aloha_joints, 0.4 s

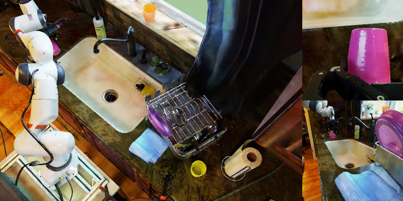R joints 44 65 31 -45 -31 97 -22, 417 636 49, -2 -14 -99, -100 4 2, 86. Camera 45 -585 1409, 34 31 -89, 68 -74 1
[0.770, 1.135, 0.545, -0.791, -0.546, 1.700, -0.385, 0.98]

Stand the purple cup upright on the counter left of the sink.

[0.786, 1.181, 0.539, -0.738, -0.571, 1.702, -0.385, 0.35]
